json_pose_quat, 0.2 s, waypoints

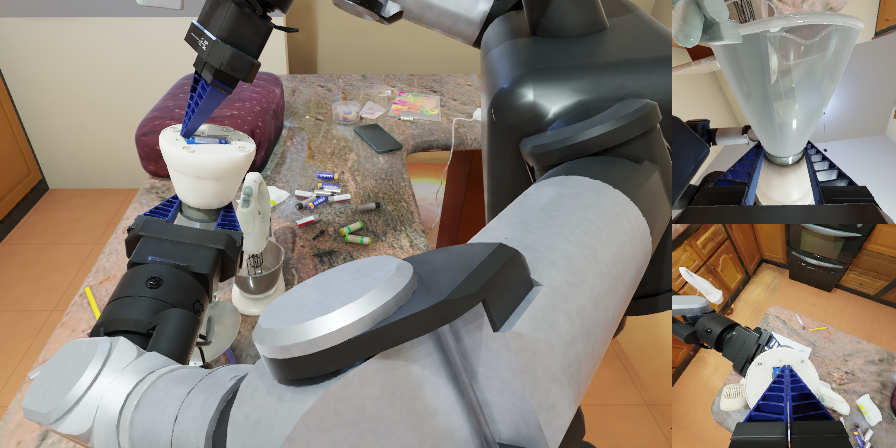R 418 122 354, 47 39 -79, 64 -77 -1, 4. L 410 126 258, 18 -98 0, 97 17 19, 54. Camera 146 585 588, 17 -79 -59, -98 -21 0
{"right": {"position": [0.418, 0.122, 0.354], "rotation": [0.113, -0.891, -0.321, -0.302], "gripper": 0.004}, "left": {"position": [0.410, 0.126, 0.258], "rotation": [0.582, 0.503, 0.497, -0.401], "gripper": 0.054}}

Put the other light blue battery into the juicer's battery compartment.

{"right": {"position": [0.417, 0.122, 0.357], "rotation": [0.111, -0.891, -0.321, -0.300], "gripper": 0.003}, "left": {"position": [0.409, 0.125, 0.258], "rotation": [0.581, 0.505, 0.495, -0.402], "gripper": 0.013}}
